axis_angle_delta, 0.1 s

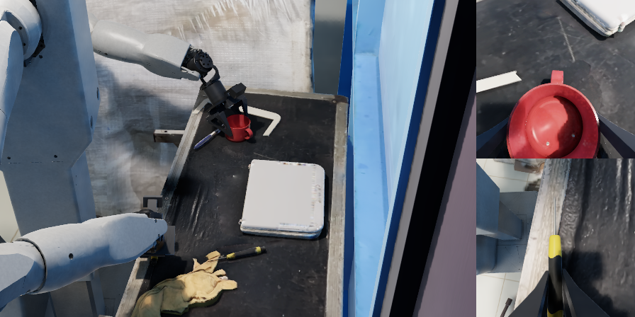R 260 -183 15, 0 57 -82, 100 -5 -3, 14. L 486 270 31, 50 -52 -69, -72 -70 0, 74. Camera 384 -1293 1139, 5 79 -62, 100 -7 0

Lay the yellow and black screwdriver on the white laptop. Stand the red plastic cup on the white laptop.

right position: 0.5 -0.3 0.0; rotation: -0.15 -0.87 -0.47 1.3; gripper: 0.0
left position: 0.0 0.0 0.0; rotation: -0.47 -0.86 -0.21 0.1; gripper: 6.2
